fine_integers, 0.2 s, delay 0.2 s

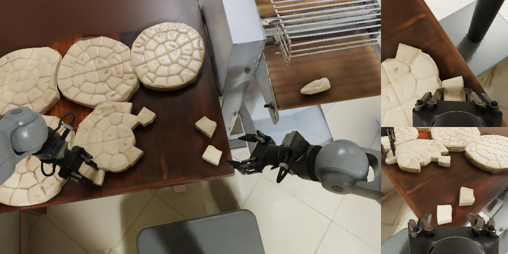R 374 -116 118, 43 51 -74, 76 -64 0, 75. L 397 289 25, -18 -30 -94, -85 53 0, 36. Camera 138 47 947, 36 -6 -93, -17 -98 0
37428,-11592,11782,-24315,-11280,-9284,7490,39713,28855,2485,13728,-24652,2499,3584

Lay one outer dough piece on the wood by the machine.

37422,-11604,11782,-24315,-11279,-9283,7508,39583,28898,2804,13704,-24649,2529,3194
